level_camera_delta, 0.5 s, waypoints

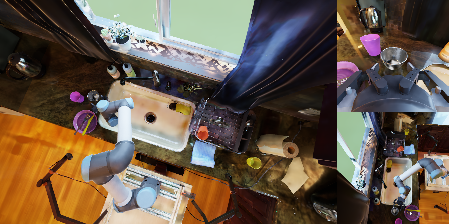R -553 1235 289, -63 45 64, 71 0 70, 85. Camera 1271, 0 99 16, 100 0 0

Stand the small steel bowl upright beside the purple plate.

R515469488501500500501
